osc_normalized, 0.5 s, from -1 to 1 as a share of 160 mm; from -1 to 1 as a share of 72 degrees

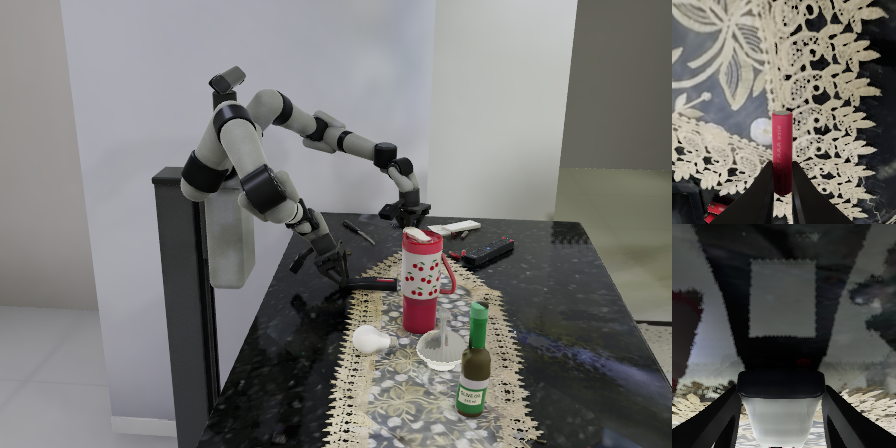R 286 -44 22, 48 -2 -88, 4 100 0, 43. L 458 135 80, 7 -6 -100, -78 62 -9, 9. Camera 438 -1755 800, -9 93 -34, 100 10 0

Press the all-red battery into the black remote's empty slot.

[0.000, 0.000, 0.000, 0.000, 0.000, 0.000, 0.31, -0.109, -0.725, 0.072, 0.067, -0.042, -0.456, 0.89]
